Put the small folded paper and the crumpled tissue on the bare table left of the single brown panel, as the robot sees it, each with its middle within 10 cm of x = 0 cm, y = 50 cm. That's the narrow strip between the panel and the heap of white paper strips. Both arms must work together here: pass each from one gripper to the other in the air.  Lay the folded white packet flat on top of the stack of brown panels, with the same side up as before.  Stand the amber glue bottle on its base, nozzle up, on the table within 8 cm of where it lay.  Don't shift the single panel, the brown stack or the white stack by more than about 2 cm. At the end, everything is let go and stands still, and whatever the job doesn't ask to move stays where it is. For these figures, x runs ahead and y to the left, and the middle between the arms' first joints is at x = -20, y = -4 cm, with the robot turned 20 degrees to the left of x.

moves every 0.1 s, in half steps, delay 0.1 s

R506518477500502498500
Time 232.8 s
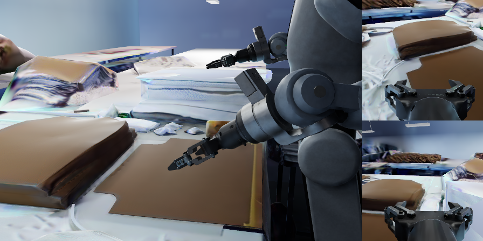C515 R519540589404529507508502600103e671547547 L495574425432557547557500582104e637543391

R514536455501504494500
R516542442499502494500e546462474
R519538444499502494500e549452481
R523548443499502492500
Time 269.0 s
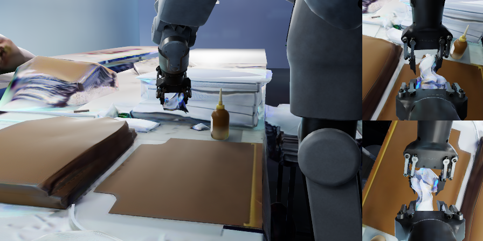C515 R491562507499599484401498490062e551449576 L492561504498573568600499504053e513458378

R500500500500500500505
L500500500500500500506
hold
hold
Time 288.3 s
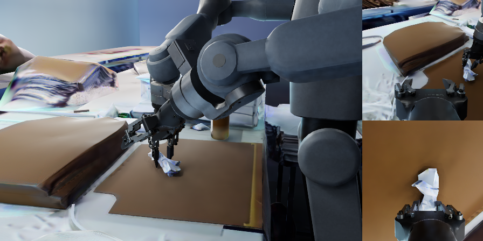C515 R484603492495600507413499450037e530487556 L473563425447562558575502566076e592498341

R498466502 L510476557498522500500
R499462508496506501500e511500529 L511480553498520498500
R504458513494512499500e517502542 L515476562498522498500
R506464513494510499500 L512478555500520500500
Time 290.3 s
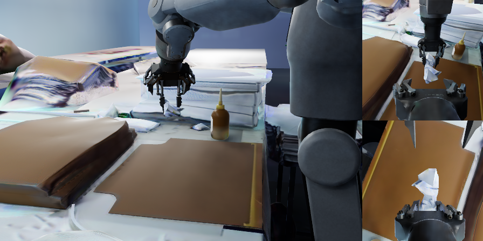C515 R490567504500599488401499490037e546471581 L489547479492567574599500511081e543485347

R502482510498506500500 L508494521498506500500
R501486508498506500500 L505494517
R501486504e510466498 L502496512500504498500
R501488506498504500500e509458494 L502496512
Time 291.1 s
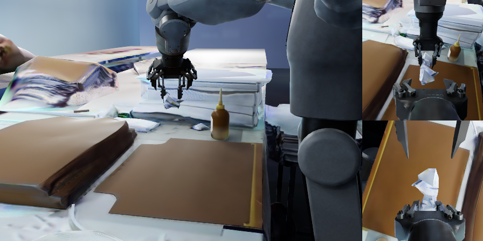C515 R491562507500599485400499496037e549463582 L491545486497567574600500505081e537483350

R498494500e504464489 Le496484503
R495496505
hold
hold
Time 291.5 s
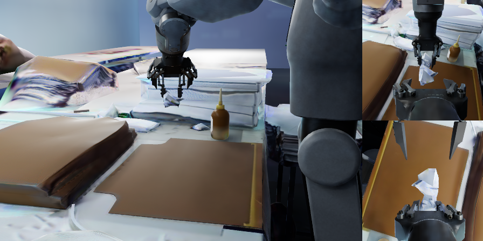C515 R491562507500599485400499497037e550459581 L491545486497567574600500505081e535481351

hold
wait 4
L500522522500502500500
L499538539
L501534526
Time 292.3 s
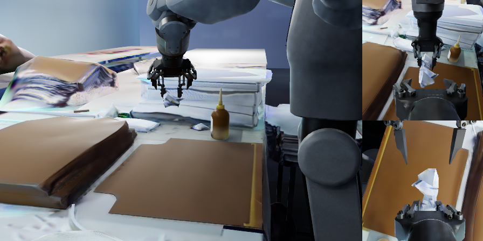C515 R491561507500599485400500497037e550459581 L491548491497567574600500504081e532480353

L498526521
L496526523
L500526522
L496518513
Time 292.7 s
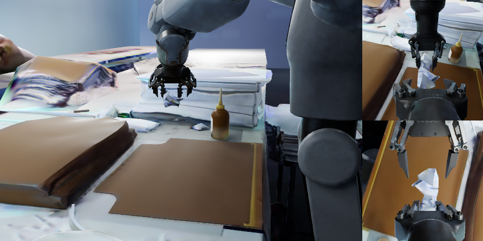C515 R491561507500599485400500497036e550459581 L491552495497567574600500504081e527479357

L498514511e484486515
L498514511e484486515
L497512509
L495510507
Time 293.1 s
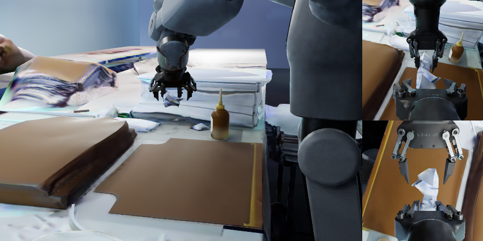C515 R491561507500599485400500497036e550459581 L491555498497567574600500504081e523477361

L497510507
L497510509
L497510509
L499506504
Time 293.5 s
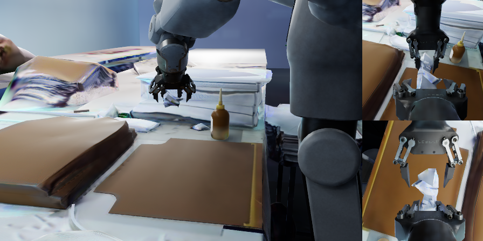C515 R491561507500599485400500497036e550459581 L491557500497567574600500504081e521477362

L498504500500500500460
L498502498500500500460
L498502498500500500460
L498502498500500498460
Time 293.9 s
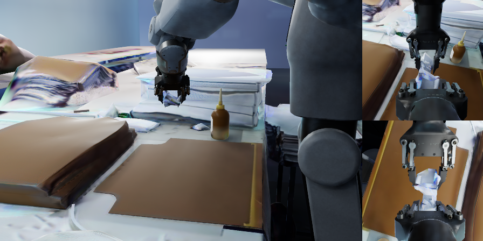C515 R491561507500599485400499497036e550459581 L491557500497567574600500504043e521477363

L500502498500500498460
L500502498500500500460
L500502498500500500460
L500500500500500500460
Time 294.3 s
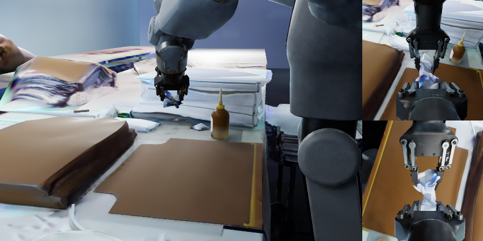C515 R491561507500599485400499497036e550459581 L491557500498567574600499504040e520477363

hold
hold
hold
hold
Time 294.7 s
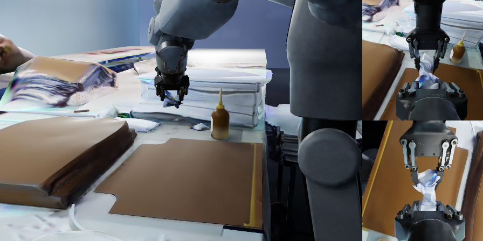C515 R491561507500599485400499497036e550459581 L491557500498567574600499504040e520477363

hold
R500500500500500500529
R500500500500500500529
R500500500498500502521
R500500500498500502506
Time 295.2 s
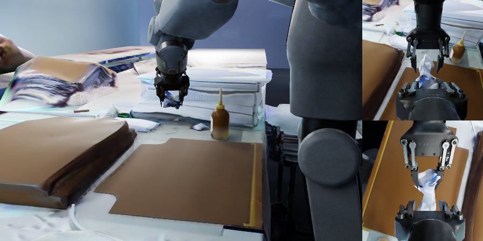C515 R491561507500599484400499497063e550459581 L491557500498567574600499504040e520477363

hold
hold
hold
R499476504
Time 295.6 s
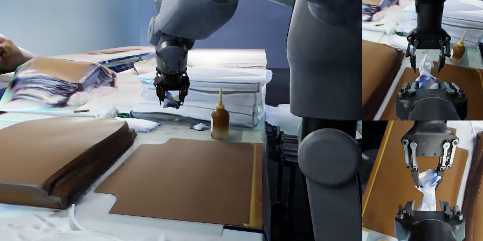C515 R491561507499599484400499497063e550458581 L491557500498567574600499504040e520477363

R499452508
R496432511
R496428511e524438486
R495452509e517442481
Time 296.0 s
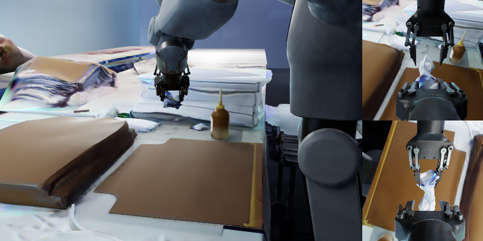C515 R492550508500599483400500497063e554453582 L491557500498567574600499504040e522478361

R497474527504502501500 L499506470500496500490
R505486542 L497510440500492502490
R505484540 L500510443502494500490
R508500543504510499500e523474504 L499510449504486499490
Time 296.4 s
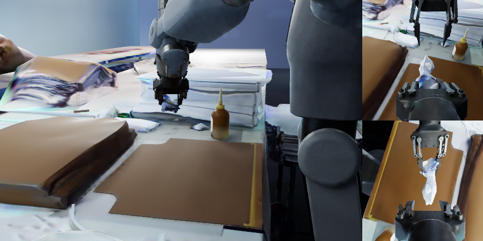C515 R492546515499599484400499498063e558446581 L490559491494567574600500508040e529480356

R515516548508516497500e522472498 L492516441503476504490
R511512539506510497500 L499514458502484502490
R512512536504510497500 L503514461502486500490
R512518547506516497500e518480499 L492516444503478504490
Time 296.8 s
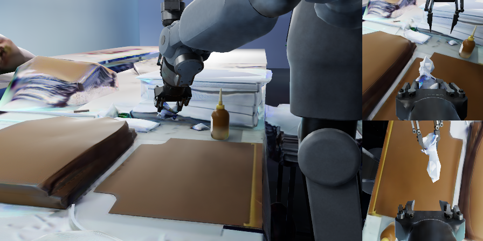C515 R494548523500599488400501507063e561442582 L487561481482565574598502522040e541484348

R511516537506512497500e512470488 L496516456502482502490
R511516539508512499500 L499516460504482499490
R514522546508516499500 L489518447505474503490
R514516534506512497500 L497518460502482502490
